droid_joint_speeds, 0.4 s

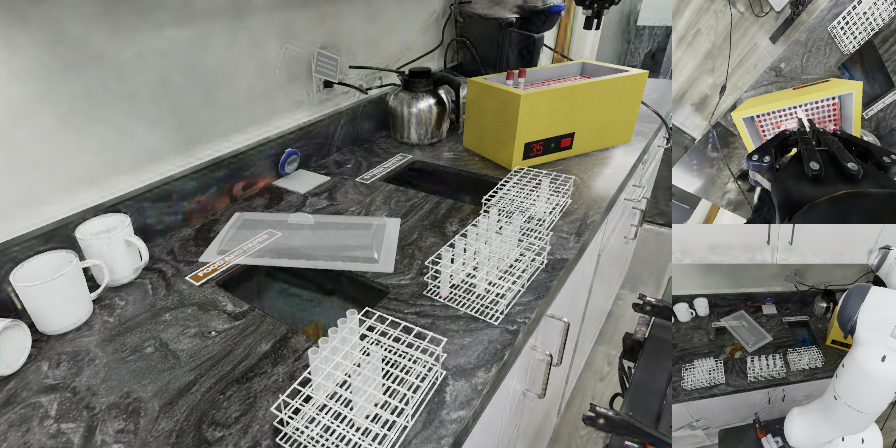R joints -13 9 -27 -100 7 110 -7, 492 -368 278, 3 0 -100, 58 82 2, 12. Camera 105 671 414, 66 -57 -49, -68 -73 -7

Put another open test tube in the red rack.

[-0.26, 0.47, 0.05, 0.48, 0.18, -0.04, -0.50, 1.00]
